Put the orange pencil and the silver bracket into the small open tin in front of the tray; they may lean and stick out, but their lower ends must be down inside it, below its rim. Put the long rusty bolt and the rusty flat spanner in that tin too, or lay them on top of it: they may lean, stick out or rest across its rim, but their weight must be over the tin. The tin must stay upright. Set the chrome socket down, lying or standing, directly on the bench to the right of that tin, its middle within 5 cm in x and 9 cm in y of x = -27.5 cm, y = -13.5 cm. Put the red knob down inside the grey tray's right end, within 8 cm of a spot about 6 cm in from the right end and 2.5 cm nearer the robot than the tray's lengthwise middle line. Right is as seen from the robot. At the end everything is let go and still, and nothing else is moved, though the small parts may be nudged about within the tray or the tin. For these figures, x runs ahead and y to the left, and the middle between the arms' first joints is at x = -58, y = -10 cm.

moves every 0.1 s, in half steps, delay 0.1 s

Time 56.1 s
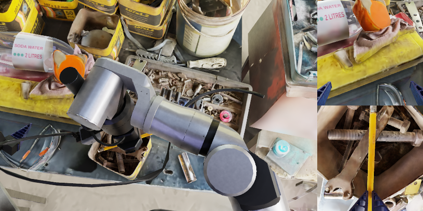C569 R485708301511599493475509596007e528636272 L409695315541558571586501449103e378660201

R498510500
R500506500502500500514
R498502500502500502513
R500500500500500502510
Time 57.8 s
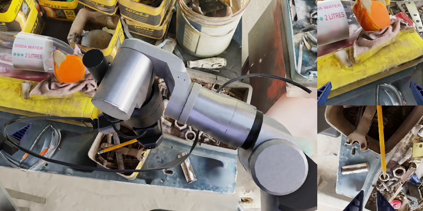C569 R499691300510599492489509599019e543626272 L409695315541558571586501449103e378660201

R559494489500510500500
R573492492500512500500
R543498493500506500500
R543498493500508500500 L518498505496500502494
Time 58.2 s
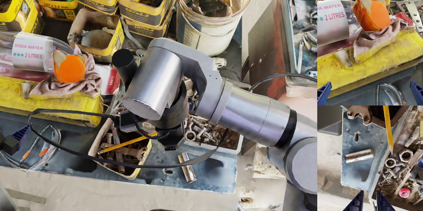C569 R510690299509599492496509600019e554624273 L409695315541558571586501449103e378660201

R557496488500512500500 L537496511492498503494
R567494491500514500500e564484483 L545494512492500505500
R553496490500512500500e549484484 L553496512492500505493
R549496494500514500500 L563494517494500504493
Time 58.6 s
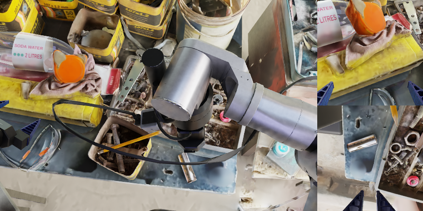C569 R522689297508599491505509599019e566623270 L416694317539562568587500450097e376654207

R545496494500512500500 L571492518494502504500
R539498495500514500500 L569494518492500505493
R531500494500514500500 L569496520492500505493
R531500494500514500500 L569498521492500505500
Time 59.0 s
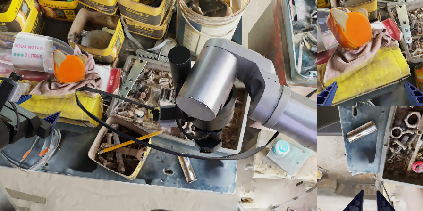C569 R530688296507599490515508599019e574621268 L429692321536567565587499452087e375644218

R518500495498508500500 L541496513
R514500497498506500500 L543498515496502504493
R516500497500512500500 L554504524494500504493
R520498498500514500500 L566504529494500504500
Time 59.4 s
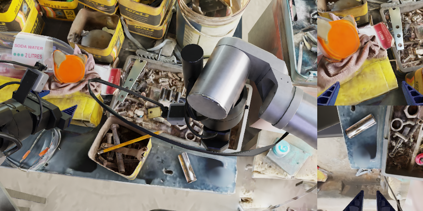C569 R533687295506599489520509597019e577621267 L438692324535571562588499452082e377637229

R512500497500508500500e507490493 L537502519
R504502498e500490494 L536506523496500504494
L548512532492498503494
L559516537492500505500
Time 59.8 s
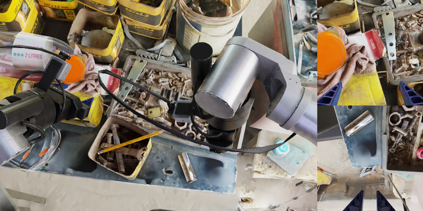C569 R536687295505599489527509596019e579620265 L450694330533574558588498453075e383627244

L530512522
L528516524494500502493
L539524535492498501493
L549526542492498503500
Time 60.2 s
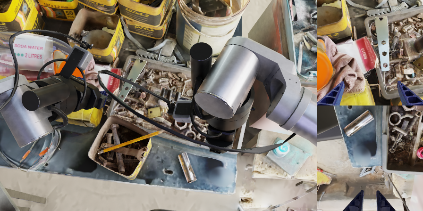C569 R536687295505599489527509596019e579620265 L458696335531577555588498453070e391622254

L528516526496498504500
L526516528496498504493
L537526539492498503493
L541526541492498503500
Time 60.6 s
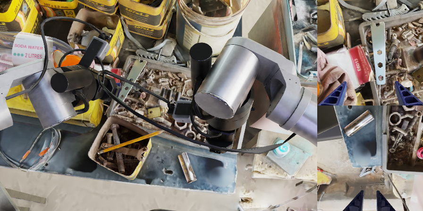C569 R536687295505599489527509596019e579620265 L465700342528581552589498454064e402619265

L533524539492496503493
L528522532492498503494
L522516528492498503500
L518514524492498503493
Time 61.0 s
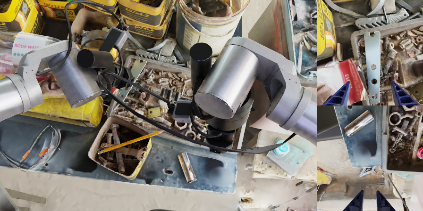C569 R536687295505599489527509596019e579620265 L474706349526585547589497455055e414620275

L517512519494498504493
L513510515494498504500
L511508511
L505504508
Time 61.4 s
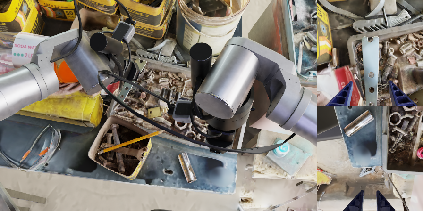C569 R536687295505599489527509596019e579620265 L477708353523588542590497456048e421622280

L504504504496498502493
L506504504494498502493
L507504507496500502500
L506506506496500502500
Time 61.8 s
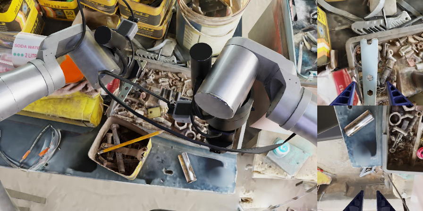C569 R536687295505599489527509596019e579620265 L478709354522589540590497457042e424624281

L507506507494498502500
L506506506
L504502504
hold
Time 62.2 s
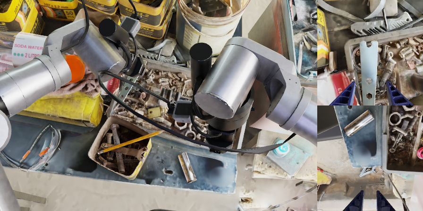C569 R536687295505599489527509596019e579620265 L479710356521590538591497458042e427625283

hold
hold
L507524507500502500505
L513544517500504500505
L511552519498502502506
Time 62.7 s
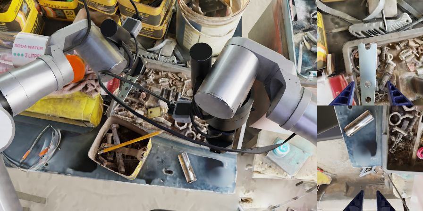C569 R536687295505599489527509596019e579620265 L480711356521590538590497458044e427626284

L509540519
L509530515
L505524512
L505522508
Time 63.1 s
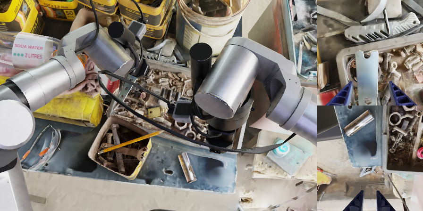C569 R536687295505599489527509596019e579620265 L482721360520591537590497457049e432633287

L504518506
L504514506e498520506
L502508504e494516504
L504508502
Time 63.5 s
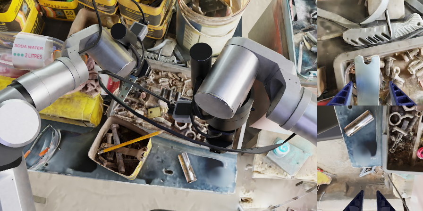C569 R536687295505599489527509596019e579620265 L483724361520591537590497457049e433636288

L502506504
L502508504
L502510504
L504510504
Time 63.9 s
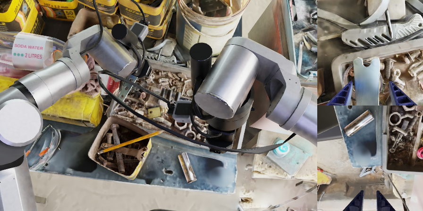C569 R536687295505599489527509596019e579620265 L483725362521591537590497457049e434638289

L502506502
L502502502500502498494
L500500500500502498494
L498500502500500500488
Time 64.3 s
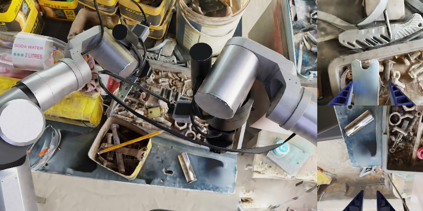C569 R536687295505599489527509596019e579620265 L484727362521591536590497456046e434639289

L500500502500498500488
L500500500500500500488
L500500500502500500488
L500500500502500500488
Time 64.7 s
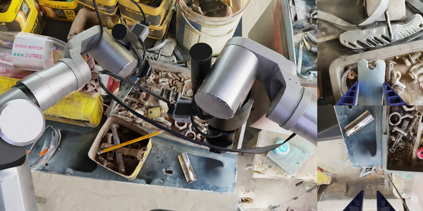C569 R536687295505599489527509596019e579620265 L484727362521591537590497456033e434639289

L498500500500500500494e496508502
L498500500500500500494
L498500502500498500494
L493476491500500500504
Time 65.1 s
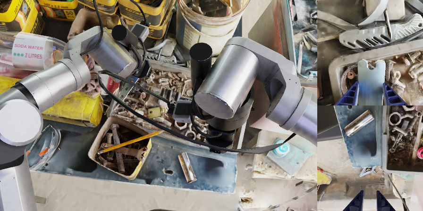C569 R536687295505599489527509596019e579620265 L484727362521591537590497456032e433640289

L489454481
L489426465506502498500
L492416451510506497500
L497414440512510495500
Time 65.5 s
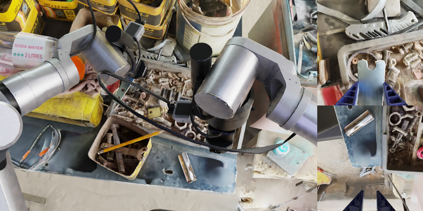C569 R536687295505599489527509596019e579620265 L481716357522590539590497456032e426631285

L499418434515512493500
L501428442515512493500
L502438452514510495500
L502464474508506497500
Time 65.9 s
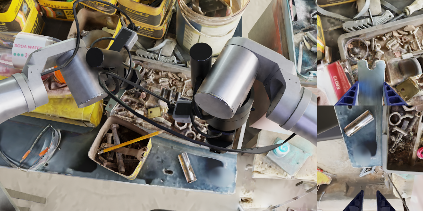C569 R536687295505599489527509596019e579620265 L480701345529584545587497450032e414621276

L505486492
L502494500
L502494502
L502494502
L504494502
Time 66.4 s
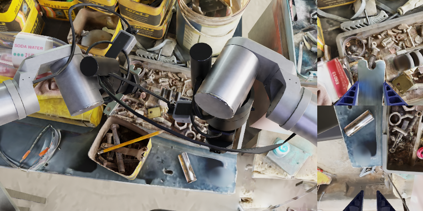C569 R536687295505599489527509596019e579620265 L480698343530583546586497449032e411620273

hold
hold
hold
hold
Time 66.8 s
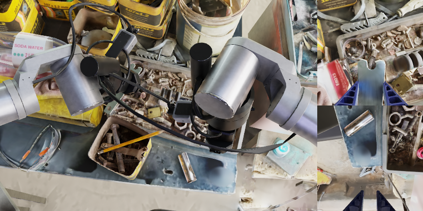C569 R536687295505599489527509596019e579620265 L480698343531583547586497449032e410620272

L496500478506502498500
L492500455510504497500
L491500433508506497500
L492498427508506497500
L493498437506506498500
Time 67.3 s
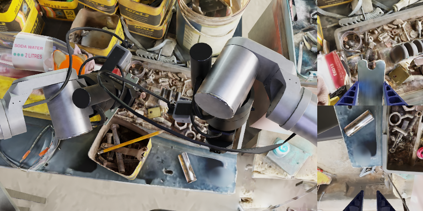C569 R536687295505599489527509596019e579620265 L478697334533579551585499447032e403619267

L493504437506506498500
L491506439510504497500
L494508451506504498500
L497518464502504498500
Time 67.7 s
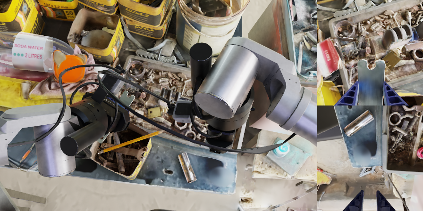C569 R536687295505599489527509596019e579620265 L476698322536575555583500445032e396621260

L496524474504502498500
L496528474
L497526486
L498524496
